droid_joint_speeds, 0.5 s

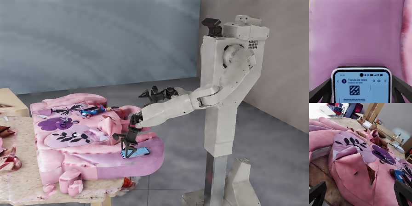R joints 3 -5 23 116 26 -37 -5, 591 -61 285, 99 4 -15, 11 -87 47, 89. L joints 70 35 -91 -54 112 44 -27, 803 274 106, 36 -2 -93, 1 -100 2, 77. Torso joints -40. Base. Camera 1137 1704 946, -32 -88 -34, -94 34 0

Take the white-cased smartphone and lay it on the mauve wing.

[0.00, 0.01, 0.00, 0.00, 0.01, 0.00, 0.01, 0.00, 0.00, -0.01, 0.00, 0.01, 0.00, 0.00, 0.00, 0.00, 0.000, 0.000, 0.000, 0.000]
